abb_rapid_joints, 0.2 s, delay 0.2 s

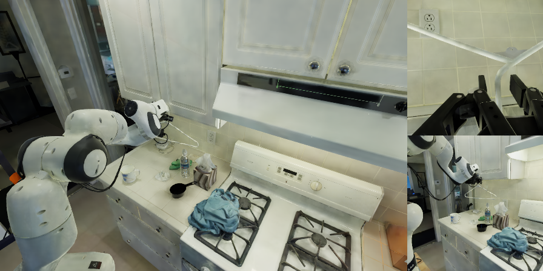R joints 32 13 -21 -108 -29 177 41, 764 200 429, 83 11 -54, -8 99 7, 31. Camera -42 -447 956, 75 39 -54, 46 -89 0
MoveAbsJ [32.0,12.9,-21.0,-108.1,-29.2,177.5,40.9], vmax, fine, tool0;
g_MoveTo 31.2;

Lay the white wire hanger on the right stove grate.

MoveAbsJ [29.2,13.0,-18.1,-108.0,-25.6,177.8,37.0], vmax, fine, tool0;
g_MoveTo 0.0;
